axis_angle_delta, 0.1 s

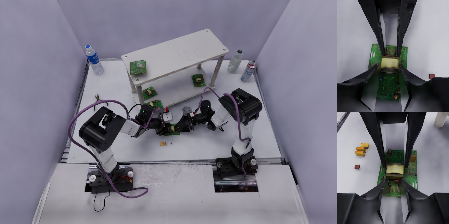R 222 -36 25, -9 97 -20, 100 8 -5, 18. L 221 1 35, 6 -90 -43, -100 -8 1, 28. Camera -204 70 941, 50 -7 -86, -10 -99 1

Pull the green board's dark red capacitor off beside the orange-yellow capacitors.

right position: 0.5 0.0 0.8; rotation: 0.60 -0.78 0.16 2.2; gripper: 1.8
left position: 0.4 -0.2 0.1; rotation: -0.43 0.08 0.90 0.7; gripper: 1.2
